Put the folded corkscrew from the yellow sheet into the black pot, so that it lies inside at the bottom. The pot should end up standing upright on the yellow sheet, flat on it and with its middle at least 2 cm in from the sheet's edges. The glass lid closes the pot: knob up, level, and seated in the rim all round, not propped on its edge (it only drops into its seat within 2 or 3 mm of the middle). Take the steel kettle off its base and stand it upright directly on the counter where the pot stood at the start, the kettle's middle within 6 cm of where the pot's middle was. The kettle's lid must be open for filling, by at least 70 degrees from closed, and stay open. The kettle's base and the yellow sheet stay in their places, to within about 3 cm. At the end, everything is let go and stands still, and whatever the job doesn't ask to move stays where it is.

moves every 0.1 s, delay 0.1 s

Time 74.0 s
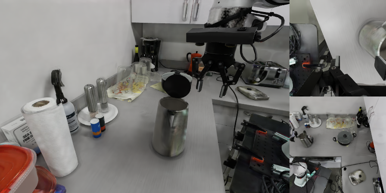C528 R552548341499600492423504563061e664444328

R505503498501504501500
R501505499500504500500
R499505499500504500500
R498504499500504500500
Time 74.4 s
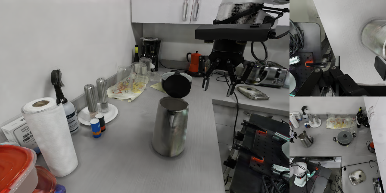C528 R554547341499600493423504564061e668445327

R497504499
R497503500
R496503500
R496502501
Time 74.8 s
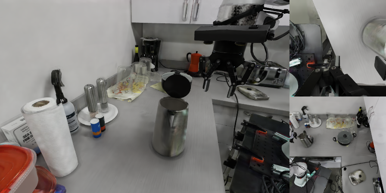C528 R554548340499600493425504566061e668445327

R497502501
R498501501
hold
hold
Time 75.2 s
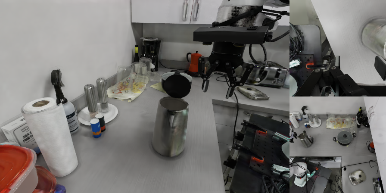C528 R554548340498600493425503566061e667445327

hold
hold
hold
hold
